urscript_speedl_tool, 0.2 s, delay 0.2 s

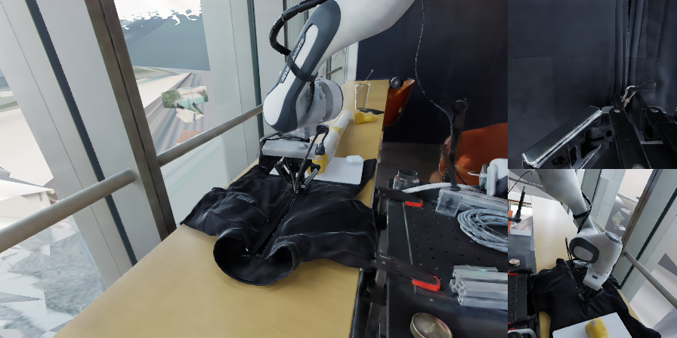R 97 384 651, 0 100 -2, -90 1 44, 14. Camera 408, -4 42 91, 100 9 0

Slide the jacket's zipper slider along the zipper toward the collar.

speedl(in_tool([0.117, -0.001, 0.000, 0.00, 0.00, 0.00]), a=5)
rq_move(255)
